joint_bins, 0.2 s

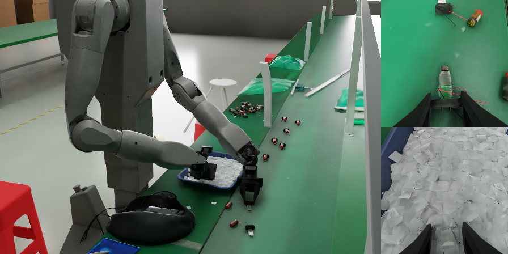R joints 2 -24 38 85 15 -3 53, 350 23 40, -4 77 -64, 100 5 -1, 34. L joints 21 6 -38 -47 -6 -7 45, 558 -100 17, 17 -83 -54, -98 -20 0, 32. Torso joints -100. Base. Camera 811 -1599 876, -29 89 -34, 95 31 0

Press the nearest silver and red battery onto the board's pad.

128 127 125 129 126 128 130 97 128 128 128 128 128 128 128 0 128 128 128 128
